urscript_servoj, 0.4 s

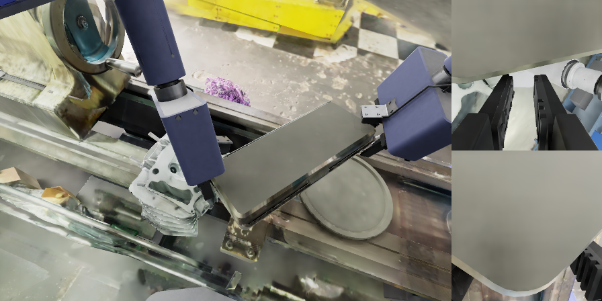R joints 52 46 1 -103 101 93 -12, 529 -323 162, 3 7 -100, 95 -31 1, 47. L joints -42 95 -15 -72 -120 96 -13, 449 -9 172, -51 -23 -83, -79 -26 56, 13. Base. Head -6 60. Camera 330 -9 491, 50 -10 -86, -9 -99 7
servoj([0.9146, 0.8065, 0.0253, -1.7906, 1.7714, 1.6309, -0.2123]) # right
rq_move(110) # right
servoj([-0.7336, 1.6639, -0.2678, -1.2559, -2.1018, 1.6741, -0.2202]) # left
rq_move(215) # left
set_base([0.000, 0.000, 0.0000])
set_head([-0.1057, 1.0479])

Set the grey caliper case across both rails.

servoj([0.9147, 0.8064, 0.0253, -1.7914, 1.7717, 1.6304, -0.2120]) # right
rq_move(117) # right
servoj([-0.7336, 1.6628, -0.2678, -1.2589, -2.1016, 1.6730, -0.2211]) # left
set_base([0.012, 0.016, 0.0363])
